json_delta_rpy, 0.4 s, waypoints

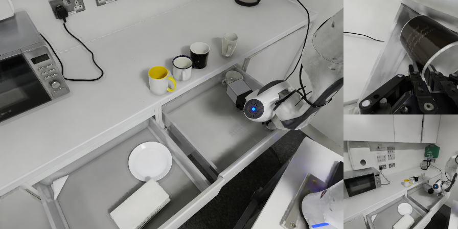R 337 -300 -109, -11 -73 -67, -33 66 -67, 14. Camera 277 491 710, 39 -46 -80, -76 -65 0

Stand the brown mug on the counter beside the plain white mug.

{"arm": {"position": {"x": 27.2, "y": 7.0, "z": 86.8}, "rotation": {"roll": 0.8, "pitch": 0.8, "yaw": -0.2}, "grip": 0.00}}
